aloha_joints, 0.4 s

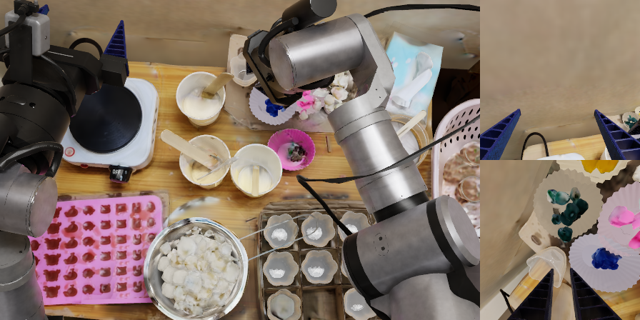R joints -75 -13 25 -39 -47 71 -14, 560 -16 49, 29 25 -92, -72 -57 -38, 24. L joints -23 12 12 -128 17 70 92, 539 219 268, 95 -15 -28, -16 -99 -1, 103. Camera 182 -14 946, 25 2 -97, 6 -100 0
[-0.403, 0.202, 0.206, -2.229, 0.296, 1.216, 1.610, 1.00, -1.301, -0.220, 0.443, -0.672, -0.823, 1.232, -0.247, 0.24]

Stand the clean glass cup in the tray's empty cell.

[-0.403, 0.202, 0.206, -2.229, 0.296, 1.216, 1.610, 1.00, -1.305, -0.217, 0.443, -0.667, -0.823, 1.231, -0.247, 0.04]
